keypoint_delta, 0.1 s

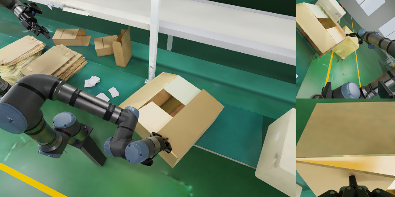R 91 853 319, 45 77 45, -70 -1 72, 0. L -610 617 862, 69 32 -65, -24 -74 -63, 75. Camera 1115, 0 83 56, 100 0 0

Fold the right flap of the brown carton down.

R491512513498503496498503496 L500500500499497497501503503
